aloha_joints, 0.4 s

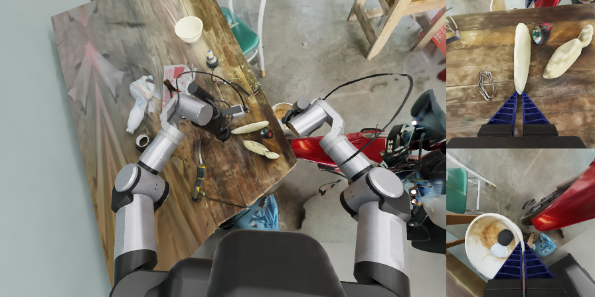R joints -70 -34 53 -54 -53 65 -12, 575 -190 -57, 40 -6 -91, -63 -74 -23, 5. L joints -70 35 -40 -59 75 77 131, 518 77 14, 13 -40 -91, -95 -31 0, 13. Camera 150 1 862, 33 12 -94, 4 -99 -11
[-1.221, 0.606, -0.702, -1.031, 1.301, 1.351, 2.287, 0.13, -1.215, -0.591, 0.934, -0.951, -0.931, 1.134, -0.208, 0.05]

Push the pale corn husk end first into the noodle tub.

[-1.239, 0.547, -0.730, -1.061, 1.242, 1.325, 2.125, 0.12, -1.215, -0.591, 0.934, -0.951, -0.931, 1.134, -0.208, 0.01]
